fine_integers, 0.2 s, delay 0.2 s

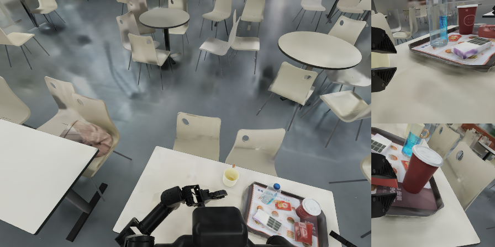R 128 -644 96, 75 41 -53, -9 -72 -69, 24. L 347 -132 72, 27 -84 -46, -8 46 -88, 24. Camera -55 78 1170, 66 0 -75, -1 -100 -1
12778,-64449,9586,-22403,4951,-9607,2446,34673,-13212,7245,-3181,25154,-15080,2411

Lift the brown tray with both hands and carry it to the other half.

12686,-65821,8675,-22078,5756,-9497,2395,33943,-15694,6765,-1784,25485,-14643,2393
